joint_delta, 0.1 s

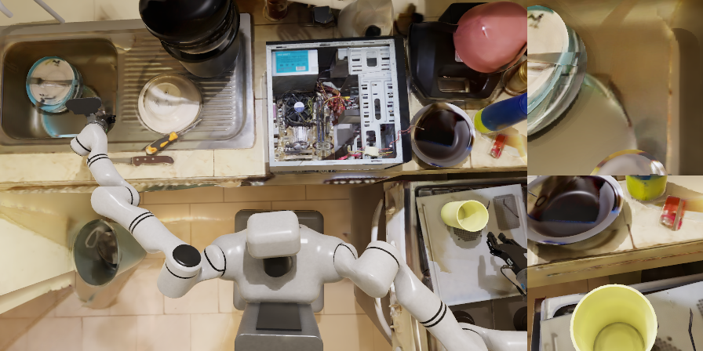R joints -54 60 -33 -52 -69 -99 112, 31 -620 109, 57 -3 -82, -11 -99 -5, 27. L joints -43 -73 103 12 108 44 -147, 474 628 -88, 44 30 -84, 14 -95 -27, 6. Camera 151 -2 1083, 8 4 -100, -2 -100 -4

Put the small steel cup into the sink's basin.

R500500500500500500500501 L500501512501489500499494
